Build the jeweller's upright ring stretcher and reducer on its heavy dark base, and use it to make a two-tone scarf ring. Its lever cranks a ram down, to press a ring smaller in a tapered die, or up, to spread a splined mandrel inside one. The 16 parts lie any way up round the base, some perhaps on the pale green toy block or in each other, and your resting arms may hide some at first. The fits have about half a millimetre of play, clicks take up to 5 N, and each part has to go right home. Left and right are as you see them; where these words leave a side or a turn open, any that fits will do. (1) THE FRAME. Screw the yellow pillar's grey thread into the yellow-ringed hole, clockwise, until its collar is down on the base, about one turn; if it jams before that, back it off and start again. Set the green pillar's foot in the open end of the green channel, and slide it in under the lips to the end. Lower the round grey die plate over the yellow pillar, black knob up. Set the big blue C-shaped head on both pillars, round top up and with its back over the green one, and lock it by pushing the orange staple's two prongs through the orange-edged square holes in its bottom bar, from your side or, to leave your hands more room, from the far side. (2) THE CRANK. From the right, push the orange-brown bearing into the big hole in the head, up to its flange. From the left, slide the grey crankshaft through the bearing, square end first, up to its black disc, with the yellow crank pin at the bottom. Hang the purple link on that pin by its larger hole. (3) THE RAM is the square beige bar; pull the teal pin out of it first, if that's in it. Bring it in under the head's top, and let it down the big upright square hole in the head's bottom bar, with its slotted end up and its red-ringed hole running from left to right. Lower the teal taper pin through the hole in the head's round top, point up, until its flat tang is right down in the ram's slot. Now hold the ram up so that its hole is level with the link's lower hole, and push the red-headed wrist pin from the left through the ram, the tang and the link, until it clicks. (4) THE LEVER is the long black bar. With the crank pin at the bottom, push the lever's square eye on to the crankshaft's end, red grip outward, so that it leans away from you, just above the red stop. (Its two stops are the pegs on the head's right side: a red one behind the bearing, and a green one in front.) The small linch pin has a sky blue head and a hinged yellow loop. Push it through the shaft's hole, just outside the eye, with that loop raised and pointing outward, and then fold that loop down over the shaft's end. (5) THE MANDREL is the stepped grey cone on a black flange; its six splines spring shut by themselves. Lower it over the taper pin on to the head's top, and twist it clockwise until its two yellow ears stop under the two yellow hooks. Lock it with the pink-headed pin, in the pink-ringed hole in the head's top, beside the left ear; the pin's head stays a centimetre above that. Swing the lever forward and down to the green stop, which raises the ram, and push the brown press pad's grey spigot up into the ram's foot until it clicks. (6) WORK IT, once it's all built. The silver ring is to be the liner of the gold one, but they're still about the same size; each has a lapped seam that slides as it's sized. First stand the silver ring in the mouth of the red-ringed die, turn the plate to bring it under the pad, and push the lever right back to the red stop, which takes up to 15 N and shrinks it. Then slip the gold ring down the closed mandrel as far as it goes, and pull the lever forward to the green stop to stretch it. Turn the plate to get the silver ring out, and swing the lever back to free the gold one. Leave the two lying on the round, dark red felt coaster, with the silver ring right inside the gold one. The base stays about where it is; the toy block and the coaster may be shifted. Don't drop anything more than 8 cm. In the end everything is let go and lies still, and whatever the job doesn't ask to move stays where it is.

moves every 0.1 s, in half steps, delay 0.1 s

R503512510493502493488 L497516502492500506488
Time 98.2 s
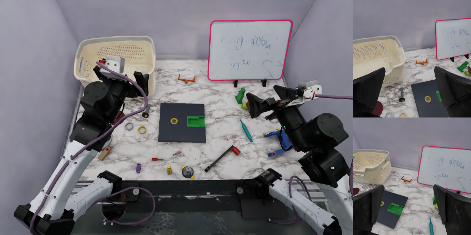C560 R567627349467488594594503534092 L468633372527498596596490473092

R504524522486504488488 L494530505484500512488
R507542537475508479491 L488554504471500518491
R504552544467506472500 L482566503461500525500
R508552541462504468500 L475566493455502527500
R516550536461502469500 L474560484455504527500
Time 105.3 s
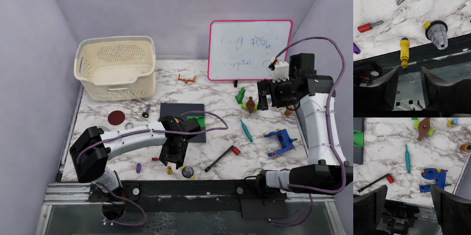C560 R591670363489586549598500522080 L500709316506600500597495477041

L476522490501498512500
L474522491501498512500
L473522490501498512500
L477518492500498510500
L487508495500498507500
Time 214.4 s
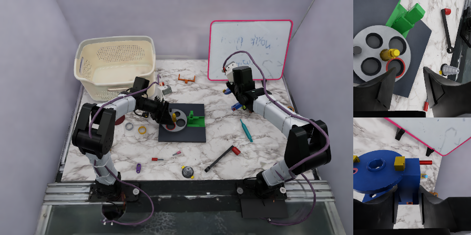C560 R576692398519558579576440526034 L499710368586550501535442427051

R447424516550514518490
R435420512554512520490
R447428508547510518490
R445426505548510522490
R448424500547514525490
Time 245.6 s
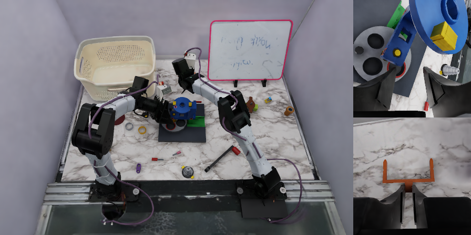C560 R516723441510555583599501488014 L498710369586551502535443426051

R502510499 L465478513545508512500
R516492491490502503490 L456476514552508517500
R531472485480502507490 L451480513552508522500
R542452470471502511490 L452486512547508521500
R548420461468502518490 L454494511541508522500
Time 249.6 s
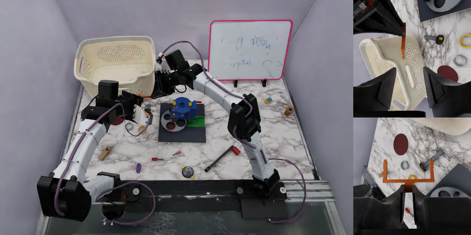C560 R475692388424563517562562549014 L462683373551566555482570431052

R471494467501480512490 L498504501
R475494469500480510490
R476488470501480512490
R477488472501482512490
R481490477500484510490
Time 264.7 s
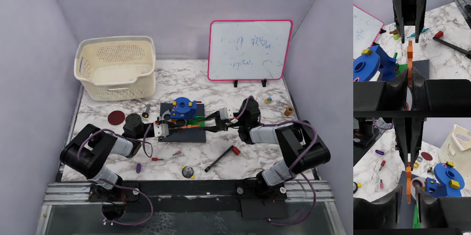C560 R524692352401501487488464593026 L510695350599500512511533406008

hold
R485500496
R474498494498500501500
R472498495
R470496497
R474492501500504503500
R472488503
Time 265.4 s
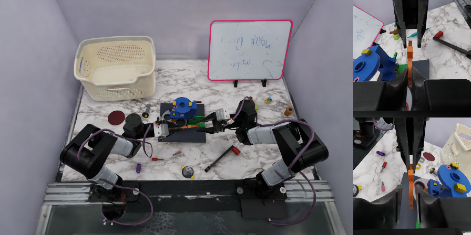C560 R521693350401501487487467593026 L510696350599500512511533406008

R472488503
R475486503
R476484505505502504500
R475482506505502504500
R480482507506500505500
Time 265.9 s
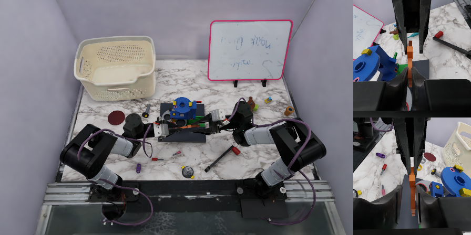C560 R517694349401501488488469594026 L510696350599500512511533406008

R484480509506500505500
R488478511506500505500
R489476508508500504500
R489474508509500506500
R490474507509500506500
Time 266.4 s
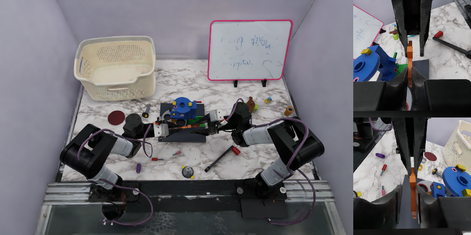C560 R516695349401501488488470595026 L510696350599500512511533406008

R491476509509500506500
R493480507508500504500
R496486505
R500494500
hold
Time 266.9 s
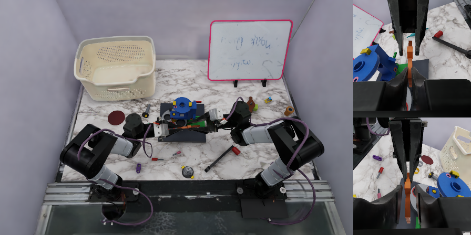C560 R515692351401499488489466593026 L510696350599500512511533406008

R502498499500500500474
R502498499500500500474
R502498499500500500484
R502498499500500500491
R502498499500500500491
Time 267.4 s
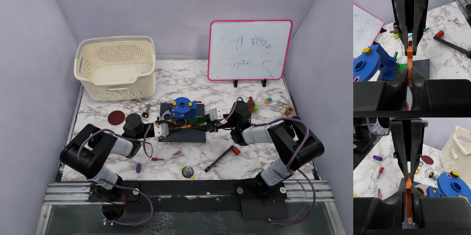C560 R515692350401500488489466593010 L510696351599500513512533406008

R500498500500500500491
hold
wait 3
L502500499501502502514
L502500499501500502513
L502502499500500500511
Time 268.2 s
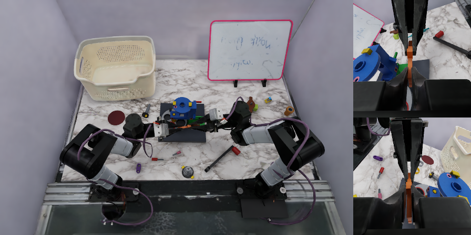C560 R515692350401499488489466593010 L510696350599501513512532406019

hold
L481498501
L466498500
L457498494
L463494497
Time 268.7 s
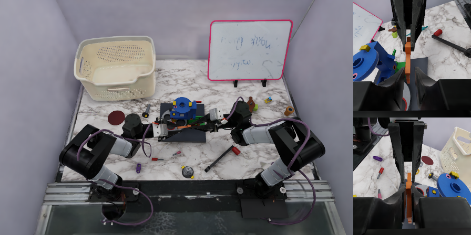C560 R515691350401499488489466593010 L507697350599501513512531406020

L471492494
L475494493
L473496493
L474494494
L477494495
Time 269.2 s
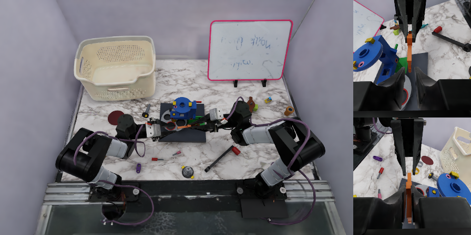C560 R515691350401499488489466593010 L502696350599501513512532406020

L477496495
L478498494
L483496493
L489494495
L493496497
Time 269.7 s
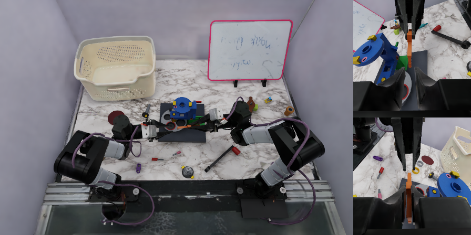C560 R515692350401500488489466593010 L499696349599500512511533406020

L494500499
L493500500
L494500502
L496500501
hold
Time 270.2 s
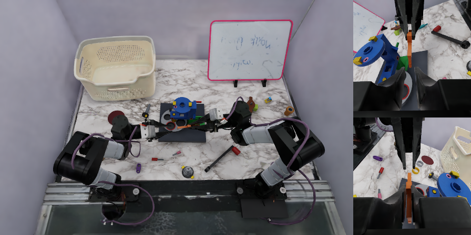C560 R515692350401499488489466593010 L499696349599500512511534407020

hold
hold
hold
hold
R500472503 L494508512494492502500
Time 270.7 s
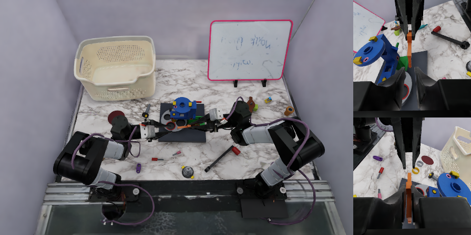C560 R515692350401499488489466593010 L499695349599500512512533406020

R499446506 L489516525488486504500
R498418511493502500491 L482524537479478505500
R501402512484502499491 L478532545473472507500
R503422510477502495491 L479532547473472507500
R502450516459502490491 L474536553470468507500
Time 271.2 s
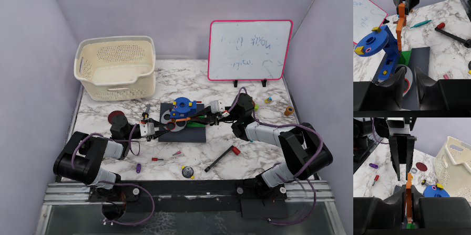C560 R513676353401497488490464593010 L496699352598503521519525405020

R501472522445502488491 L469538559467464506500
R499484530436502487491 L463542566466460507500
R497490537432502487491 L459544566464460508500
R495498538430502489491 L456544566464460508500
R497502537429502490491 L455544564465458510500
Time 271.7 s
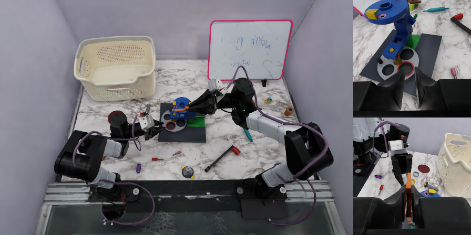C560 R512669360400498490490491599010 L489707360591513539538508408020

R498498536431502490491 L452548559465458510500
R497492537433502492491 L450550553465458510500
R498488538435502492491 L444550552465458510500
R497488537434502493491 L443550548465458510500
R500492537434502493491 L487522537464470504500
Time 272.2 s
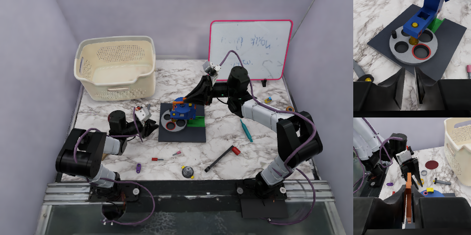C560 R510667369400498493493526596010 L480716367579528555559491420020

R501492536434502493491 L531496527460482496500
R503496525449500495491 L544482520470492497500
R505494521455500495491 L560466508474498491500
R504494519458498496491 L562458500473498490500
R504494522458498496491 L571450496472500488500
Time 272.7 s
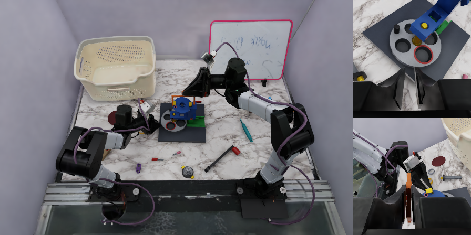C560 R509665376400499496496553585010 L486717368576538553563474427020

R504494529450500496491 L557454504481500491500
R504494534445500495491 L530466508489496495500
R505492538440500496491 L510482510494494499500
R505490541438500495491 L504482512
R506490540436500497491 L506478515
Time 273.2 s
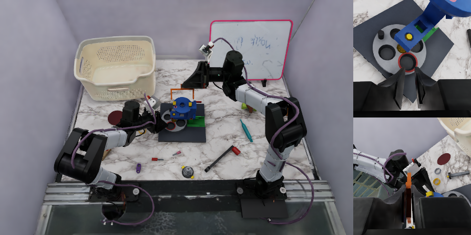C560 R508663384400499499498574568010 L492714367578540548562464430020

R506490540436498497491 L509474516507500500500
R508492541436498497491 L509474516509500499500
R509492543436498497491 L507480513507500500500
R510498542434498498491 L503490505
R511500543434498498491
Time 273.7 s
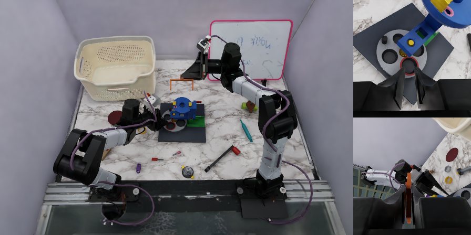C560 R507661394400499501499592539010 L493711369577539550563465430020

R508524549434498498491
R507544554437498498491
R507542537452498498491
R507556524466498500491
R508558514481498501491
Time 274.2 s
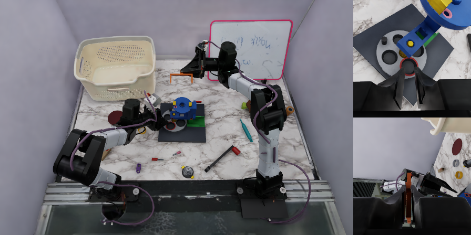C560 R507670404400501503501600506010 L493711369577539550563465430020

R506568515490498503491
R508560511493496500491
R509572506494496499491
R512574499
R510582497
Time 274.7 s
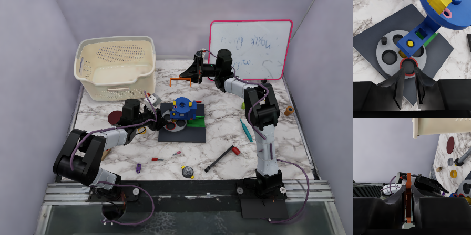C560 R506681407400500503500600501010 L493711369577539550563465430020

R510570493
R512584489
R514588482
R513594481
R514580482
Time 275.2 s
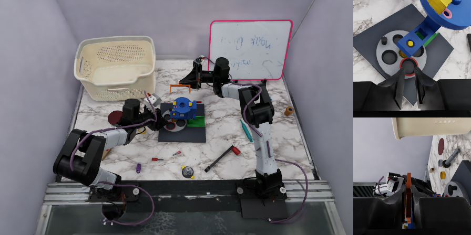C560 R506695407400500503500600502010 L493711369577539550563465430020

R515582480
R515574477
R516572474
R516570474
R515556477
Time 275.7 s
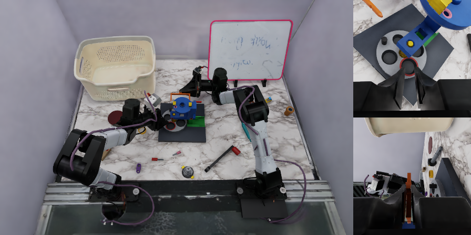C560 R507708405400500503500600502010 L493711369577539550563465430020

R512534469
R510518466
R508512463
R504504468
R506494471
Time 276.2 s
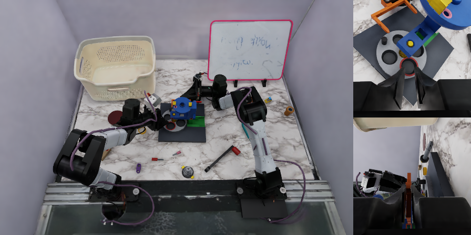C560 R508714401400501503501600500010 L493711369577539550563465430020

R505490472
R504486468
R502480469
R500474473
R498470480505498504491
